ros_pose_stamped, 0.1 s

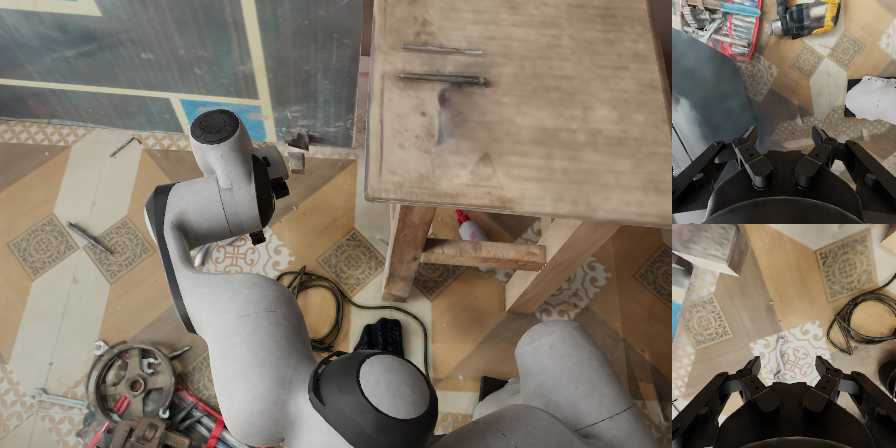R 559 -549 100, 0 -1 -100, -58 81 -1, 85. L 335 271 327, 4 2 -100, -100 5 -3, 85. Camera 301 -171 1057, 9 -39 -92, -98 -22 0
right_pose: {position: {x: 0.5593, y: -0.5495, z: 0.0997}, orientation: {x: 0.307, y: -0.952, z: 0.003, w: 0.002}}
right_gripper: {position: 0.0848}
left_pose: {position: {x: 0.3349, y: 0.2710, z: 0.3265}, orientation: {x: -0.689, y: 0.724, z: -0.005, w: 0.020}}
left_gripper: {position: 0.0849}

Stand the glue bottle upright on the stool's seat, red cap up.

right_pose: {position: {x: 0.4740, y: -0.5526, z: 0.0992}, orientation: {x: 0.316, y: -0.948, z: 0.009, w: 0.031}}
right_gripper: {position: 0.0850}
